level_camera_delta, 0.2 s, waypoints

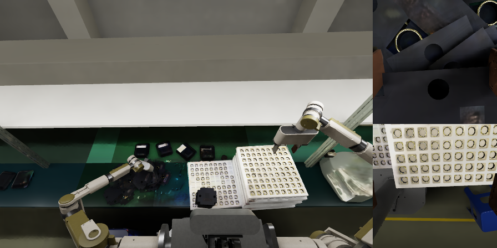R 444 814 467, 0 100 0, 100 0 1, 84. L -327 1291 604, 10 96 24, 94 -1 -35, 73. Camera 1342, -3 79 62, 100 3 0

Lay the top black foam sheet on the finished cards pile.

R499503498500500500500 L500502500500500501498
